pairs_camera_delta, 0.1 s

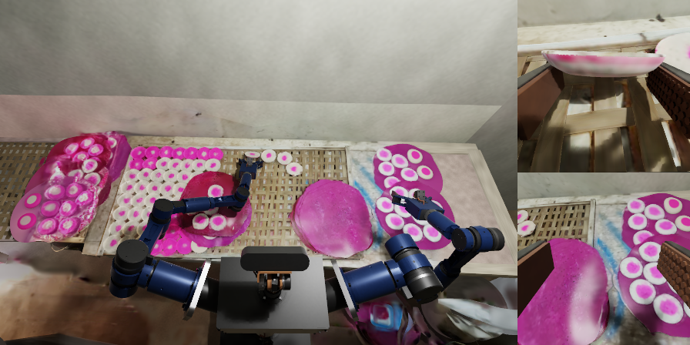R 543 79 1113, -2 -31 95, 100 6 4, 75. L -36 -81 1596, 11 -53 84, 99 11 -6, 65. Camera 1352, 0 -51 -86

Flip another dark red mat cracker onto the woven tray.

R: rotation rx=+0.1 ry=+0.0 rz=+0.0 | L: position x=+0 y=-3 z=-3 rotation rx=-0.2 ry=-0.1 rz=+0.0 grip=-20
